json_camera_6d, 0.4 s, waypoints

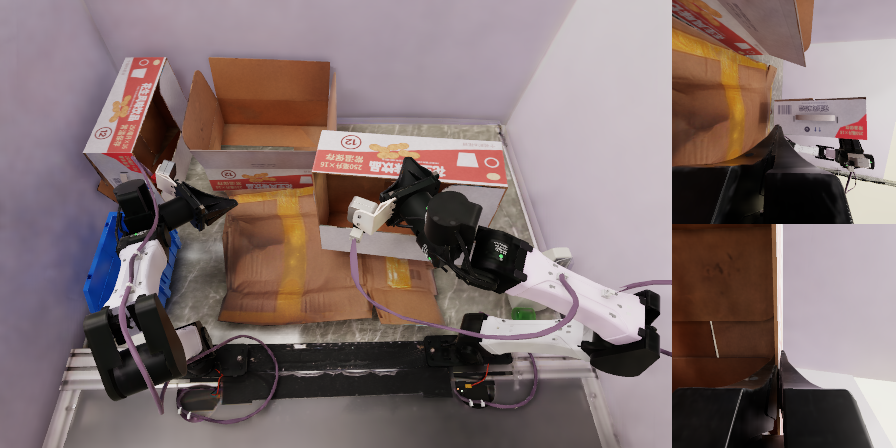R 121 -105 692, -43 -73 53, -3 -58 -81, 3. L -236 -50 864, 69 -47 55, 29 -52 -80, 0. Camera 943, 4 -50 -86
{"right": {"position": [0.121, -0.105, 0.692], "rotation": [-0.902, 0.368, -0.227, -0.031, -0.580, -0.814], "gripper": 0.003}, "left": {"position": [-0.236, -0.050, 0.864], "rotation": [-0.668, -0.710, 0.222, 0.290, -0.523, -0.802], "gripper": 0.000}}

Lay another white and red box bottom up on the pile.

{"right": {"position": [0.021, -0.110, 0.722], "rotation": [-0.811, 0.480, -0.335, 0.007, -0.565, -0.825], "gripper": 0.000}, "left": {"position": [-0.236, -0.050, 0.864], "rotation": [-0.668, -0.710, 0.222, 0.289, -0.523, -0.802], "gripper": 0.000}}
